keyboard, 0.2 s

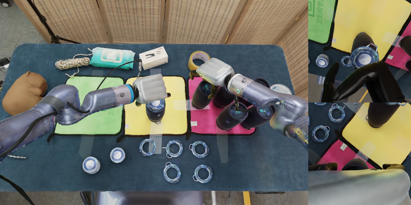R 177 664 312, -22 96 -19, -62 1 79, 86, tips -11 81 134, -19 151 142, -27 81 91, -40 84 74, -56 80 64. L -7 657 260, 5 99 -14, 94 0 34, 87, tips 21 76 136, 32 149 144, 34 79 85, 49 83 74, 61 81 59. Camera 865, 0 94 35, 100 0 0

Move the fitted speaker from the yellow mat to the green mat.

R> d12 f1 w3 e1 z6 L> d5 w1 z7
